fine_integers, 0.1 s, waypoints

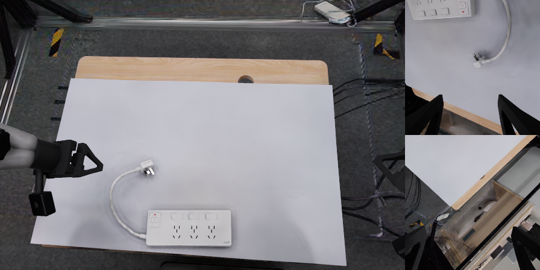R 349 -289 334, 53 40 -75, 34 71 62, 89. L 381 284 212, 5 -47 -88, 6 88 -47, 57. Camera 197 -9 894, 36 7 -93, 5 -100 -6
34911,-28895,33400,7091,24969,7825,8937,38122,28363,21209,724,29849,-7443,5698

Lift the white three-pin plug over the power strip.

38068,-29700,32975,9111,23991,10282,8937,38098,28364,21184,693,29900,-7226,5860
